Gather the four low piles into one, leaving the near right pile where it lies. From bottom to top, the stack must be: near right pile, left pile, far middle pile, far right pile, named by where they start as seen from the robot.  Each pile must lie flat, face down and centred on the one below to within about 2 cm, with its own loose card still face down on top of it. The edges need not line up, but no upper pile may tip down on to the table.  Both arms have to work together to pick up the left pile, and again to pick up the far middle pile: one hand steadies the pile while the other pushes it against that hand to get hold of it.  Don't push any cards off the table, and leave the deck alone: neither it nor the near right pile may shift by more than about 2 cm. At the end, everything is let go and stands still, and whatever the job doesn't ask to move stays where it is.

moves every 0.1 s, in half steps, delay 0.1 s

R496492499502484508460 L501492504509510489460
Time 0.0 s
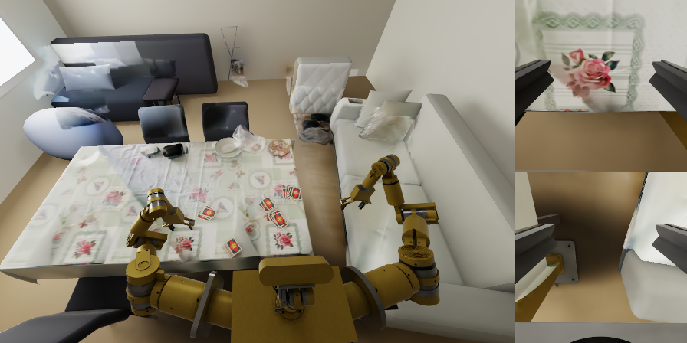C552 R636772394500600500600500504091e672720358 L399772362500600502600500505092e363726333

R496486501504470513460 L503482510519520480460
R501484502504470513460 L498480507521520479460e428488428
R501484502506470513460e554468479 L498482507521520479460e427488418
R501484502508470512460e559464475 L487482506521518481460
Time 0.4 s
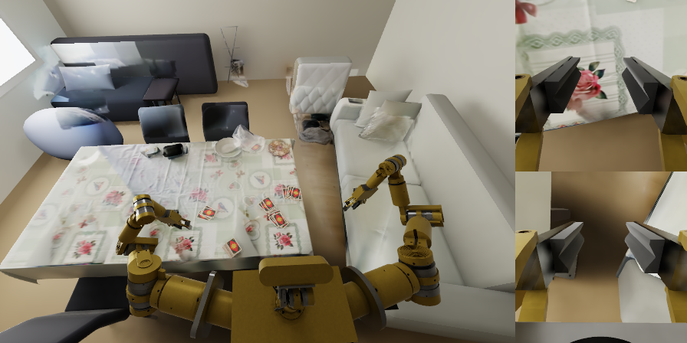C552 R633769394489599502596510527037e677719356 L402768365516598514598485489037e355726323

R511484501507470510471 L493482504523518480471
R505484503508470512490 L497484503524518482490
R503484501510470512500 L497484503524518482500
R503486501512472511500 L501486502524518482500
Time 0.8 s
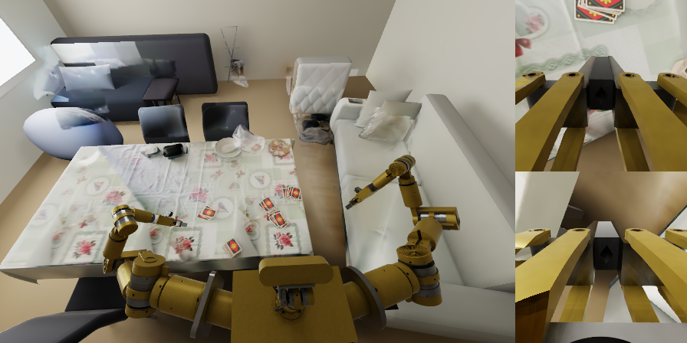C552 R631764394477597505584517552000e687714351 L401764367534590528592475470000e348731307

R503486501512472511500 L503486503526518482500
R503486501512470511500 L503486503528516483500
R501486502514470510500 L506484505526516484500e528550447
R503488501514472510500 L506484505528516483500
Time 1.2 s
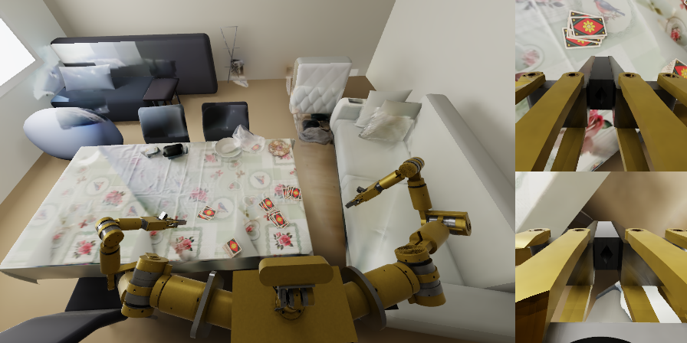C552 R629760394465594507566519573000e693713346 L402759369549577540583473451000e351741294

R502488499514472510500e531492472 L504482507530514482500
R500488500516474510500e525500473 L506482506530512482500
R503490501518474509500 L504480507531512484500
R504498499508486506500 L503488503516506491500
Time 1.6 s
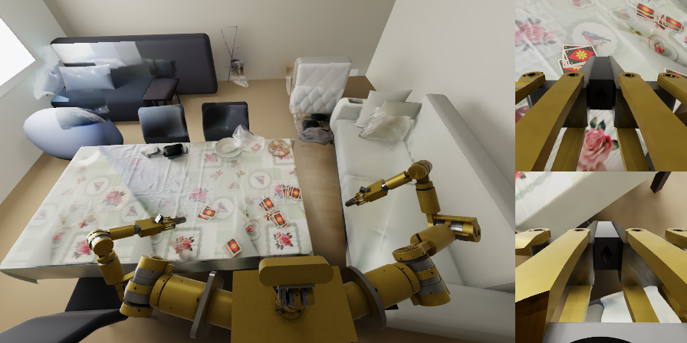C552 R627756394455589510545513588000e698713341 L402755371562560550573477436000e359750287

R506506500
R505504503
R505502503
R505502503
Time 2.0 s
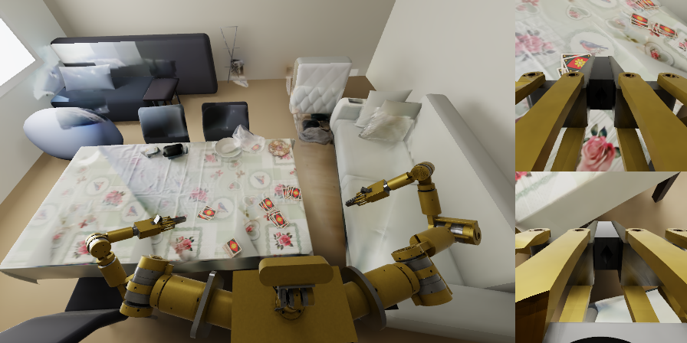C552 R627755394452587510542513590000e699714340 L403755371565557551572478434000e362753286

R505502503
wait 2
L504500501502502499500e500500500
L515500500502508499500e497498499
L528500496503516497500e493494498
L540500494507522496500e492494494
L548500494508524493500e489492493
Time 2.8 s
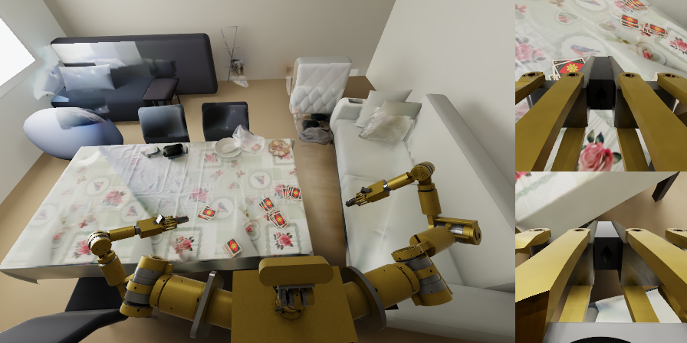C552 R627756394452587510542513590000e699714339 L408754371570554547565479427000e361752286

L556500491508528491500e486488494
L560498490509530489500e484486495
L558496491512528484500e483486493
L553496494513526481500e482484491
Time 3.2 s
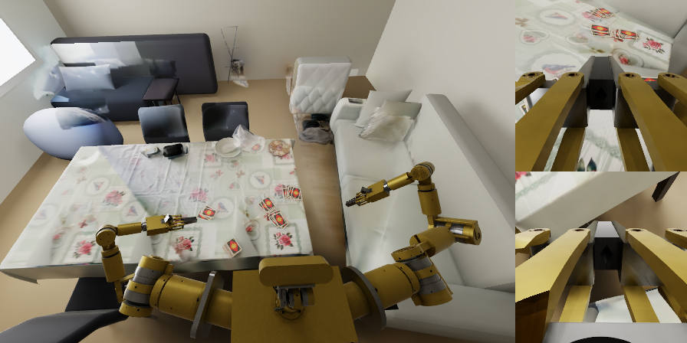C552 R627756394452587510542513590000e699714339 L420753369583543535546482413000e358750285

L548498500511522480500e481482493
L542502506510514478500e481482493
L530506516512508477500e482482489
L518518524509502481500e481480493
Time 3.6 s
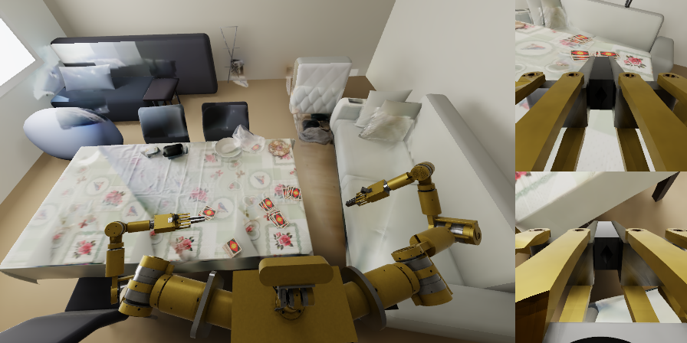C552 R627756394452587510542513590000e699714339 L431751371593525526530487406000e355746283

L505528536507494483500e481480493
L492540542507488487500e481480493
L479554546504484492500e484480495
L465568550503480497500e484482496
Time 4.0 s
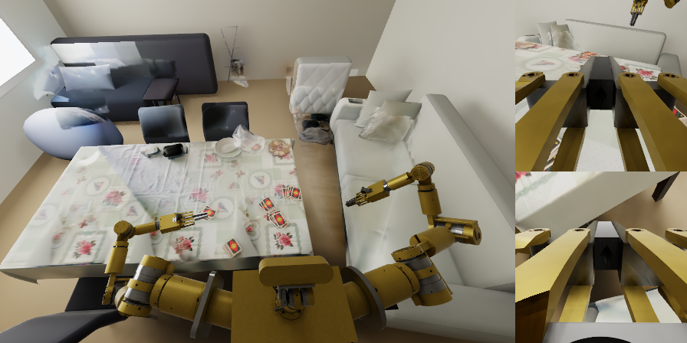C552 R627756394452587510542513590000e699714339 L431757379594512533534491406000e351742282

L458578548503478501500e486482496
L450584543500478506500e488484495
L444586536499478509500e489486497
L444584528499478511500e491486497
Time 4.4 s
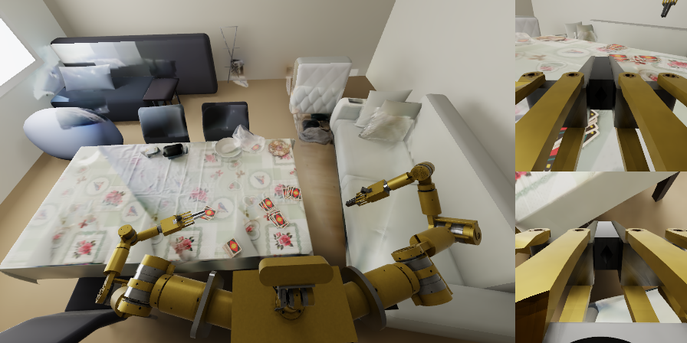C552 R627756394452587510542513590000e699714339 L422773390587512548549495413000e348739281

L447578518497482511500e492488496
L455566512497486511500e494492500
L465548509499490509500e496494499
L480528502497496505500e498496501
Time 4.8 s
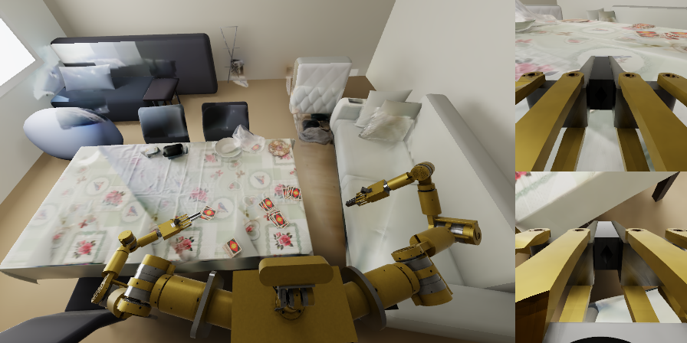C552 R627756394452587510542513590000e699714339 L411788394578519559560499420000e347737281

L492510500e498498501
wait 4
L499500503
L499502503
L501504502
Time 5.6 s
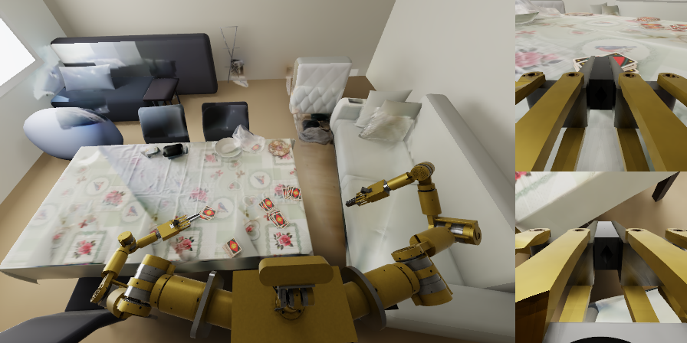C552 R627756394452587510542513590000e699714339 L409791394577521560561499421000e347736281

L501504504
L499504503
L501504502
L501504502
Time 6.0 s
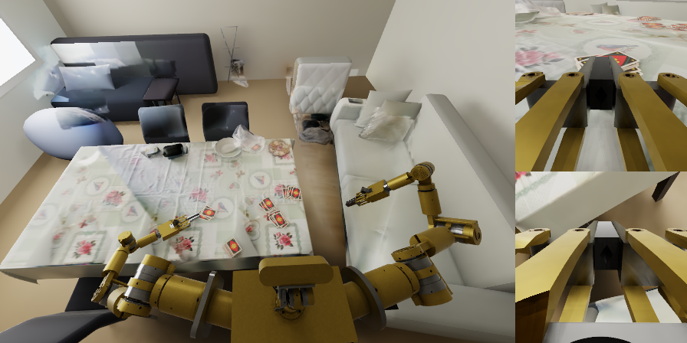C552 R627756394453587510542513590000e699714339 L409791395577521560562499421000e347737282

L500504500
L500504500
L500504500
L501504502
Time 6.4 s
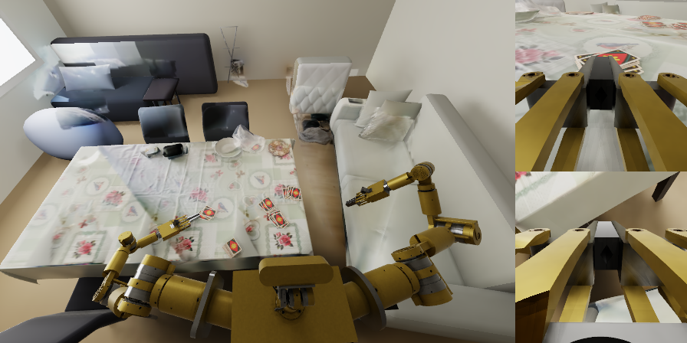C552 R627756394453587510542513590000e699714339 L409792395577521560562499421000e347737282

L501504502
L502504499
L500504500
L500506500
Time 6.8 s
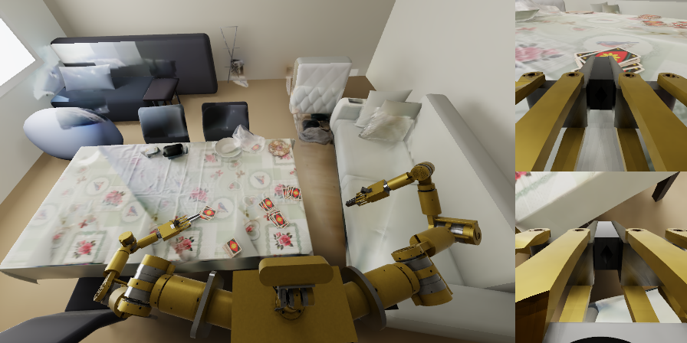C552 R627756394453587510542513590000e699714339 L409793395577521560562499421000e348738282

L500506500
L501504502
L501504502
L502504499
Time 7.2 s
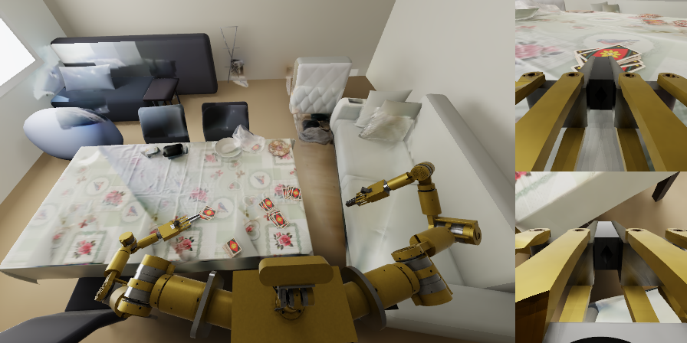C552 R627756394453587510542513590000e699714339 L409794395577521560562499421000e348738283

L502504499
L500504500
L501504502
L500500500
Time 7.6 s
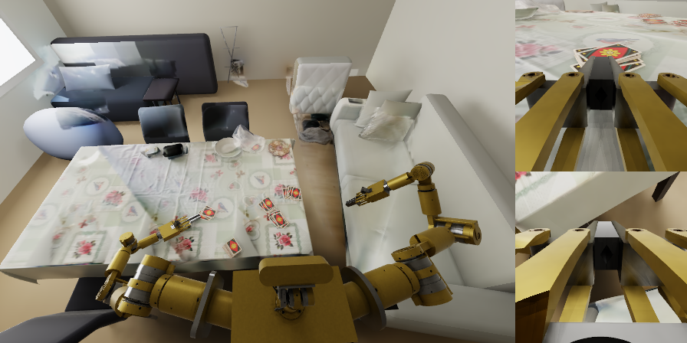C552 R627756394453587510542513590000e699714339 L409795395577521560561499421000e349739283

L500500500
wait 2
L500502500
L500504500
L500506500
L500504500
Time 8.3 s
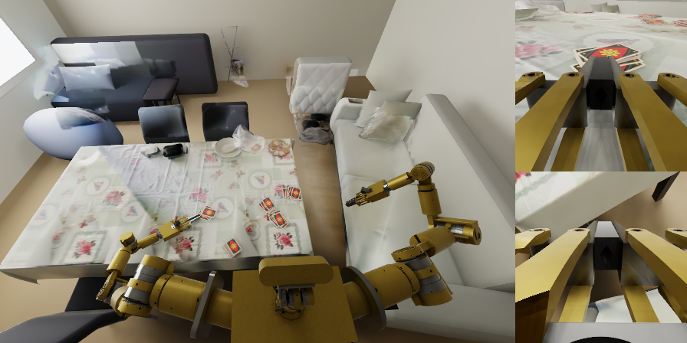C552 R627756394453587510542513590000e699714339 L409795395577521560561499421000e349739284

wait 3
L502502499
L506502500
L510502499
L513502496
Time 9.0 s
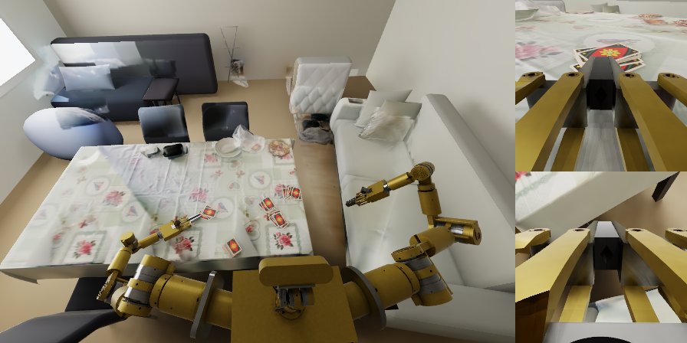C552 R627756394453587510542513590000e699714339 L410795396577521560562500421000e349739284

L516502497
L520502496
L525502494
L527504494
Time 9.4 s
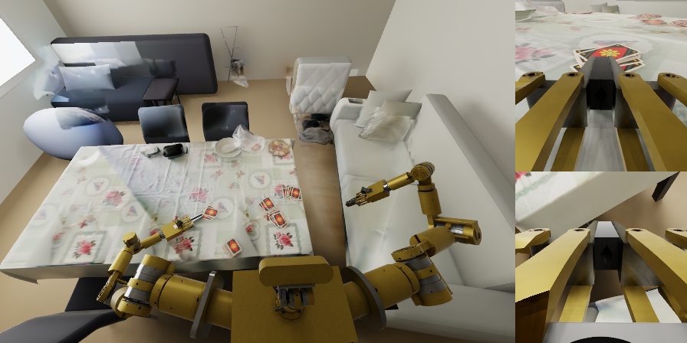C552 R627756394453587510542513590000e699714339 L413795395577521560562500421000e349740282

L530504495
L530502495
L529502493
L524502495
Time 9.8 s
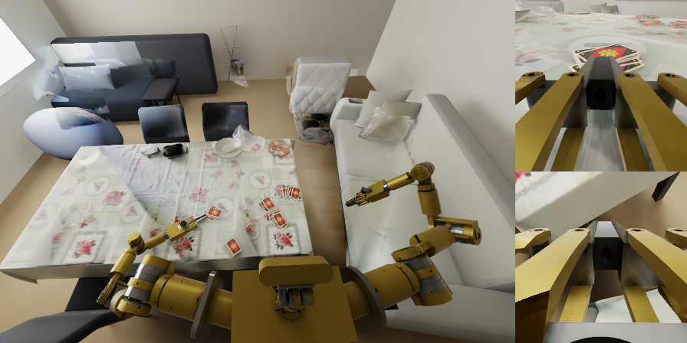C552 R627756394453587510542513590000e699714339 L419795395577521560562500421000e350740281

L524504495
L528502496
L530502495
L529502493
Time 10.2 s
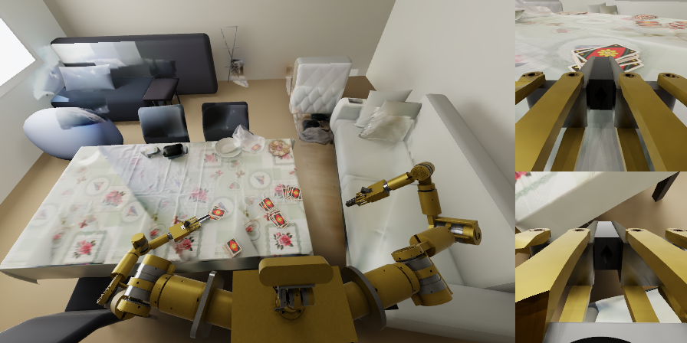C552 R627756394453587510542513590000e699714339 L425795394577521560562500421000e351741279

L529502493
L524502495
L525502494
L528502496
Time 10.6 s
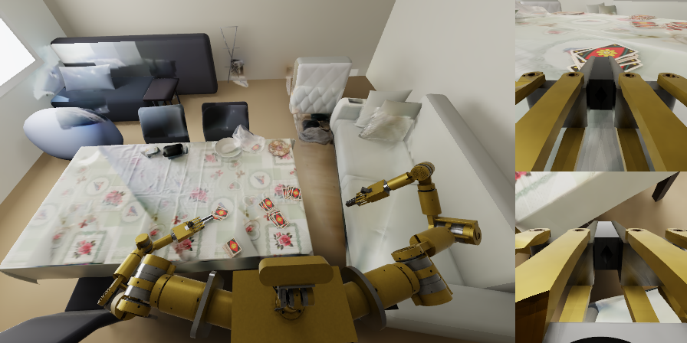C552 R627756394453587510542513590000e699714339 L430795394577521560562500421000e352742278

L530502495
L530502495
L530502495
L524502495
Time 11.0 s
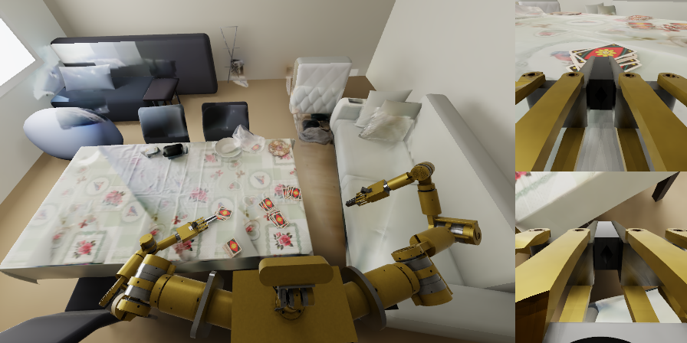C552 R627756394453587510542513590000e699714339 L436795393577521560562500421000e353743278

L524502495
L528502496
L530502495
L530502495
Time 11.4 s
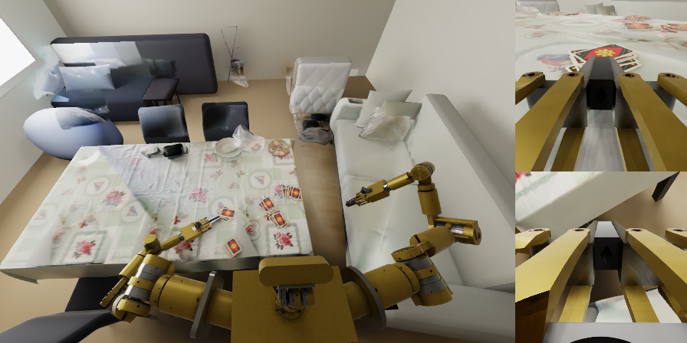C552 R627756394453587510542513590000e699714339 L441795393577521560562500421000e354744278

L530502495
L524502497
L522500495
L522502495
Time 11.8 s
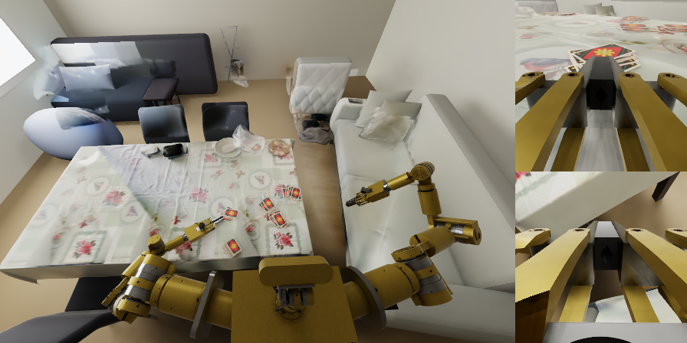C552 R627756394453587510542513590000e699714339 L447795392577521560562500421000e355745278

L522502495
L522502497
L518502499
L516502497
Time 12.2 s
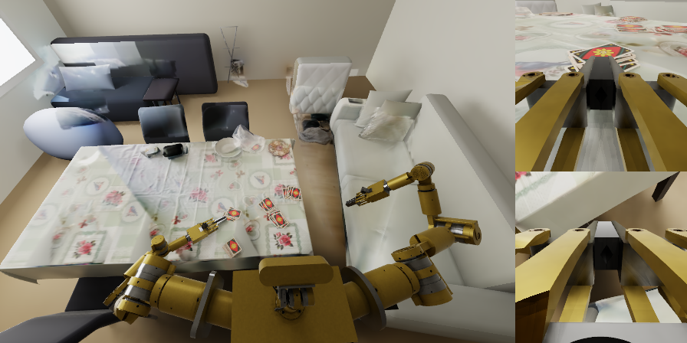C552 R627756394453587510542513590000e699714339 L451795392577521560562500421000e355745278

L514502498
L513502496
L513502496
L512502498
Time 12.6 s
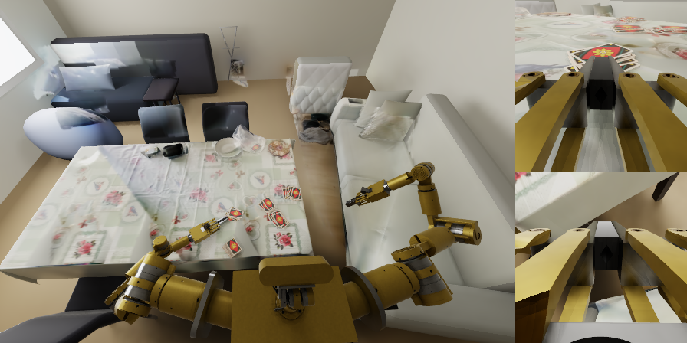C552 R627756394453587510542513590000e699714339 L454795391577521560562500421000e356746279

L510500499
L510502497
L511502496
L514502498
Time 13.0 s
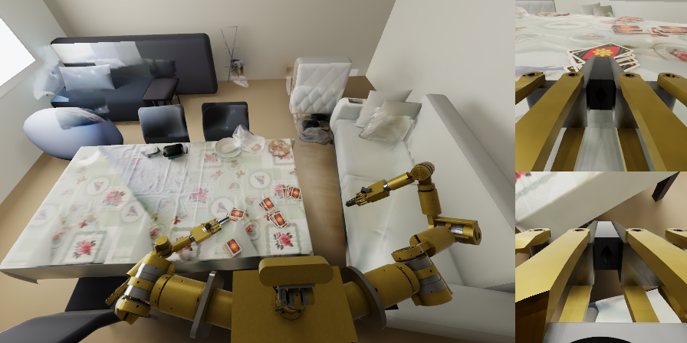C552 R627756394453587510542513590000e699714339 L456795391577521560562500421000e356746279

L510496499
L502492499
L499490498
L500486500
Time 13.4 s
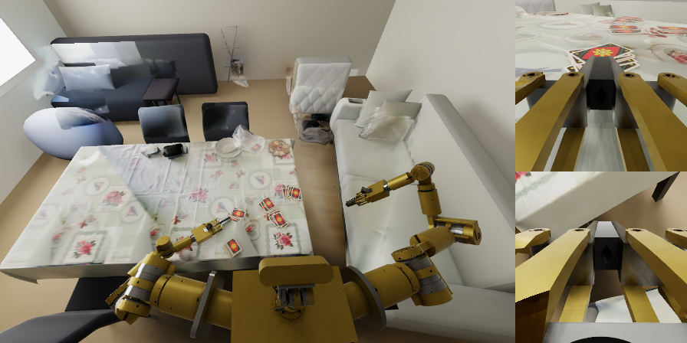C552 R627756394453587510542513590000e699714339 L457795391577521560562499421000e356746280

L496488508502508499500
L492492515503514501500
L487492527503514501500
L491492524503514501500
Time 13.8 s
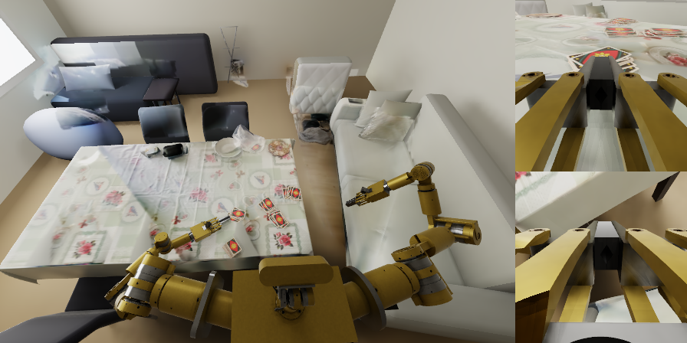C552 R627756394453587510542513590000e699714339 L457793392581521554556499417000e355745284

L490494522503512501500
L491496519503512501500
L493496519502510499500
L493496519502508499500
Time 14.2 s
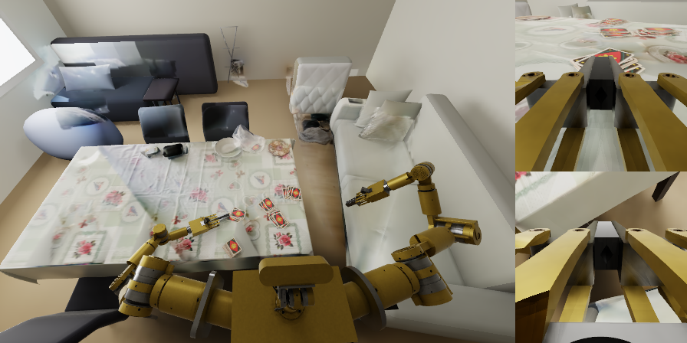C552 R627756394453587510542513590000e699714339 L455792395586521546547500412000e356744292

L495498516501508502500
L496498514501508502500
L497496511
L497496511502504499500
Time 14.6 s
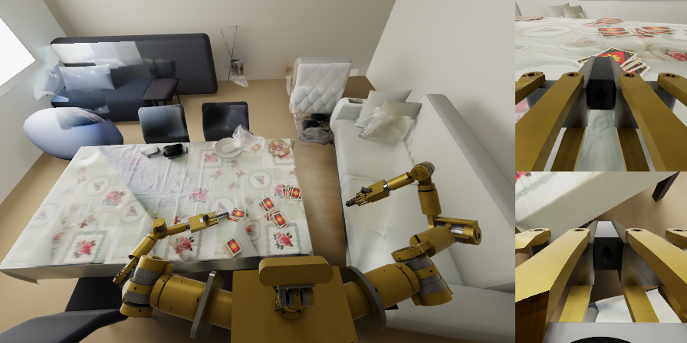C552 R627756394453587510542513590000e699714339 L454792397589521541542501409000e357744299

L498498507502506499500
L497498509500506500500
L499498509
L497496509502504499500
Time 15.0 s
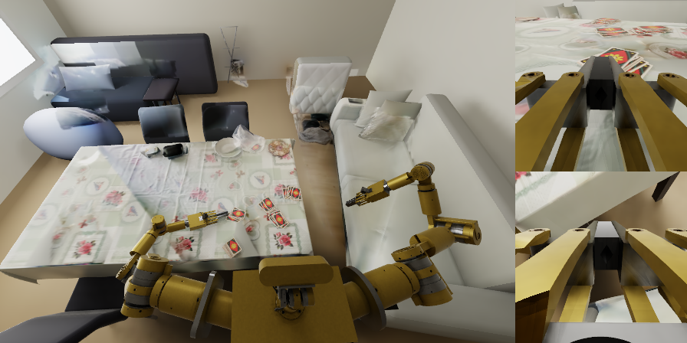C552 R627756394453587510542513590000e699714339 L453792399590521538538502408000e359744303

L499498504
L499498509500502500500
L500498506500504500500
L500498506
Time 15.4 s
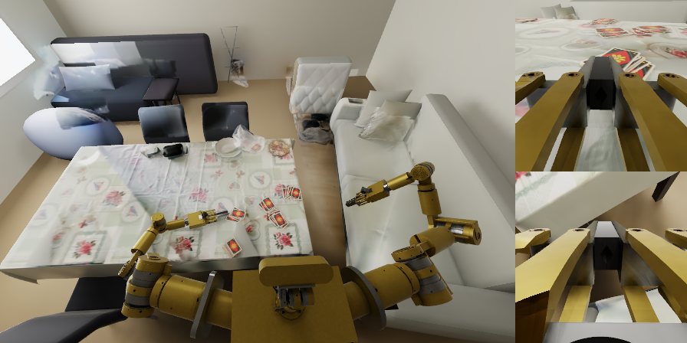C552 R627756394453587510542513590000e699714339 L453792400591521535536502407000e360744306

L498498507502504499500
L497500505
L500498508500504500500
L499498504
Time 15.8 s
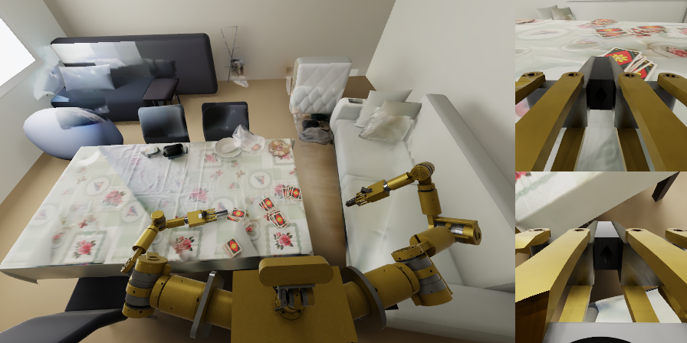C552 R627756394453587510542513590000e699714339 L452792400592521533533502406000e361743309

L498496507502502499500
L499500504500504500500
L502498506
L500496506
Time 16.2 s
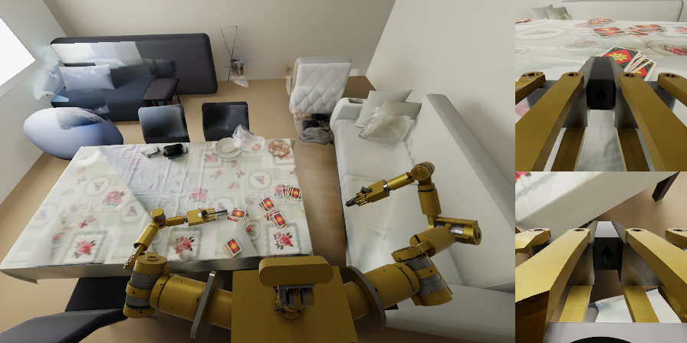C552 R627756394453587510542513590000e699714339 L452792401593521530531502405000e363743312

hold
hold
hold
R493502504e498502501
R474510512500500506500e492512502
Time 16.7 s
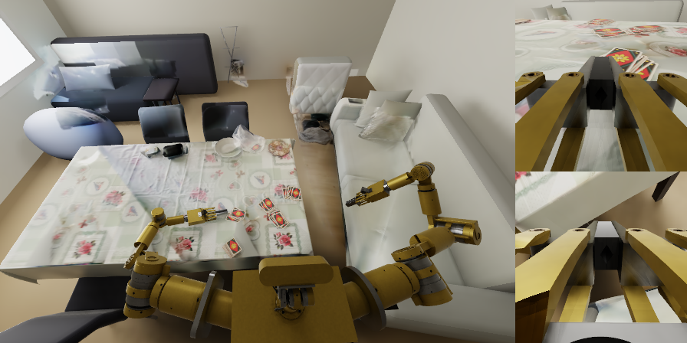C552 R627756394453588510542513590000e698715339 L452792402593521530530502405000e363743313

R446516523501500516500e484530501
R421526530501500525500e475546499
R400534537501500529500e463556501
R381540543502500533500e453564502
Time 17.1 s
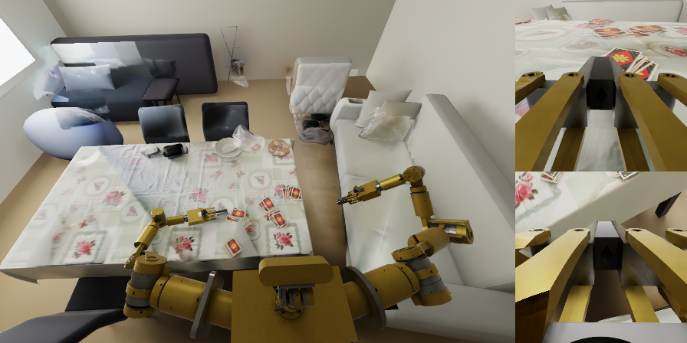C552 R614760400441580511540517590000e694721340 L452792402593521530530502405000e363743313

R361542545502500535500e440570504
R345548541500502535500e428572503
R332550537502500533500e420570504
R320554526503500530500e409566503
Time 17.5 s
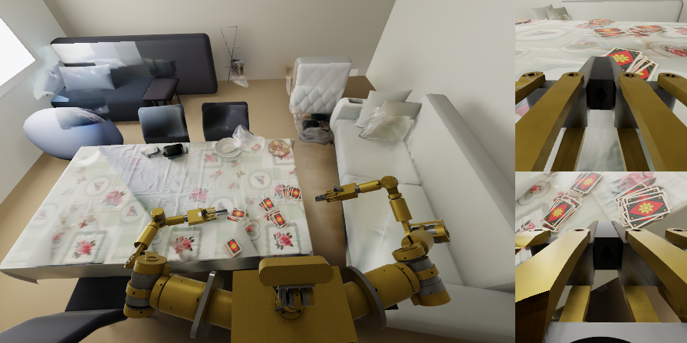C552 R585770411424563514536524590000e681735340 L452792402593521530530502405000e363743313

R307552513506500527500e401562499
R302552496507498523500e397554498
R297546479508496519500e395544499
R298536464509494516500e393536498
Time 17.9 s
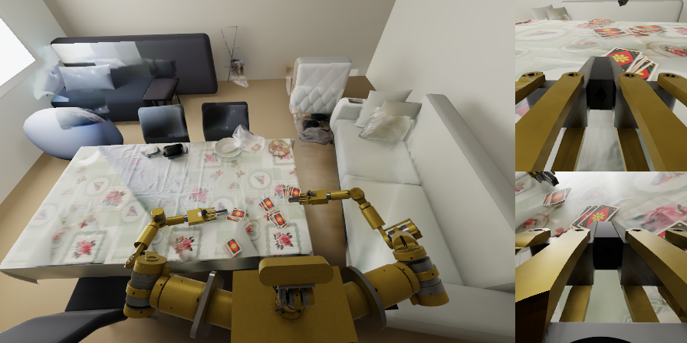C552 R546782414414547518533525591000e661747340 L452792402593521530530502405000e363743313

R307526451512494513500e396528496
R317516441515494508500e402518495
R333508432516490505500e408512495
R352496433516490505500e417506494
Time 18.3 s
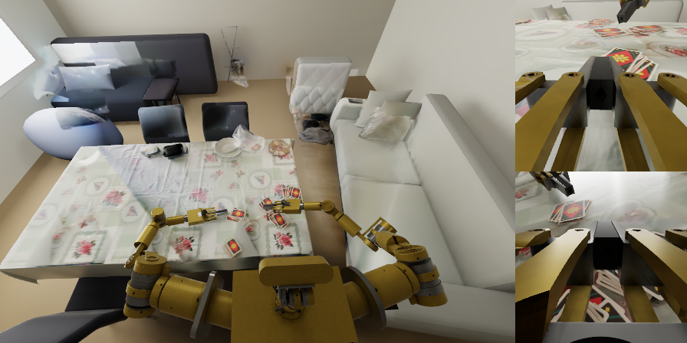C552 R507788405410539520528516595000e641752339 L452792402593521530530502405000e363743313

R375490440516494505500e429502493
R402488447514494504500e444500494
R430490455509494501500e459498496
R459490475506496500500e474498498
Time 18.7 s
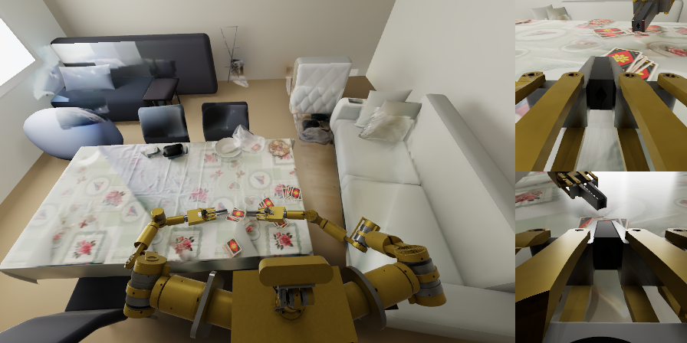C552 R484787394408534520523506597000e628753337 L452792402593521530530502405000e363743313

R482494491e489498499
R495498497
hold
hold
